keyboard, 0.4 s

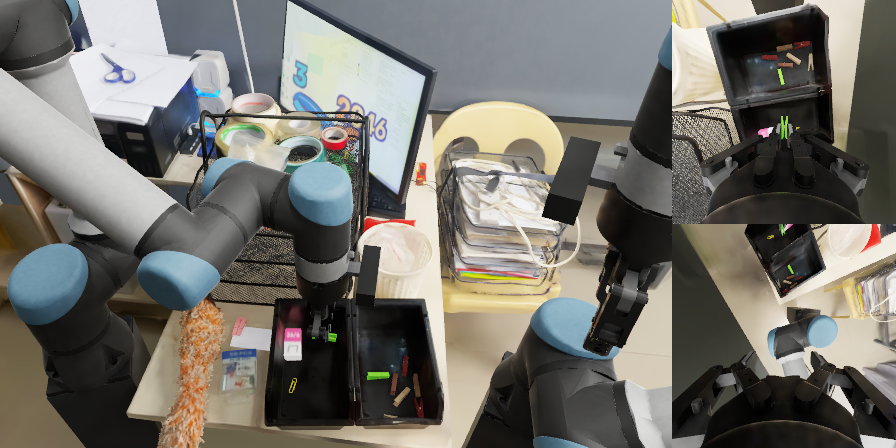R 271 384 294, 8 100 -1, 50 -3 87, 85. L -10 649 455, 0 100 0, -16 0 -99, 9. Camera 794, 1 68 73, 100 -2 0

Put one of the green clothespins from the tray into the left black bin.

L> a26 f59 s24 q6 x9
